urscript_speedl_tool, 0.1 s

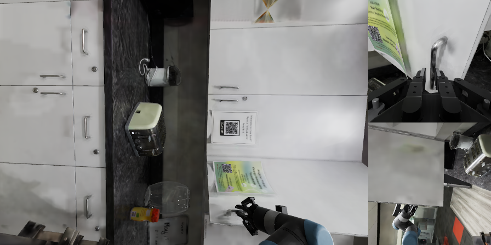R 517 -192 -536, 75 42 -52, -57 0 -82, 15. Camera 394, 96 9 -28, 9 -100 0

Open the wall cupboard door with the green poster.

speedl(in_tool([0.000, 0.000, 0.000, 0.00, 0.00, 0.00]), a=5)
rq_move(209)
